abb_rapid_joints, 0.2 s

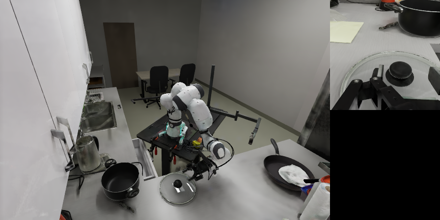R joints 39 51 29 -118 -89 83 -13, 376 316 92, 78 -56 -28, -58 -81 -1, 68. Camera 1088 642 967, -74 -51 -45, -57 82 0
MoveAbsJ [38.8,51.5,29.5,-118.2,-88.8,82.8,-12.7], vmax, fine, tool0;
g_MoveTo 68.3;

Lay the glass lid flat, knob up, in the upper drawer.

MoveAbsJ [37.6,53.7,26.5,-117.3,-91.3,86.1,-12.0], vmax, fine, tool0;
g_MoveTo 68.2;
